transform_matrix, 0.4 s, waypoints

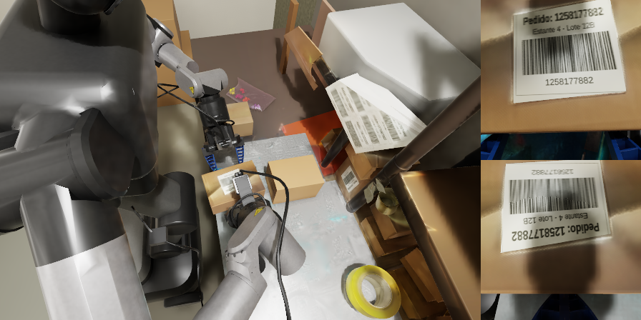R 234 -128 114, -10 61 -79, 99 16 0, 0. L 217 5 112, 11 -66 -74, -99 -15 -1, 74. Camera 180 -392 807, 10 51 -85, 98 -19 0
right matrix: -0.124 0.988 -0.097 0.234 0.778 0.157 0.608 -0.128 0.616 0.000 -0.788 0.114; gripper: 0.000
left matrix: 0.108 -0.989 0.106 0.217 -0.737 -0.151 -0.659 0.005 0.667 -0.007 -0.745 0.112; gripper: 0.074

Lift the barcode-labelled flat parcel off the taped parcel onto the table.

right matrix: -0.125 0.988 -0.088 0.246 0.792 0.153 0.591 -0.185 0.598 0.005 -0.802 0.101
left matrix: 0.102 -0.990 0.102 0.228 -0.724 -0.144 -0.675 -0.063 0.682 -0.005 -0.731 0.100; gripper: 0.073
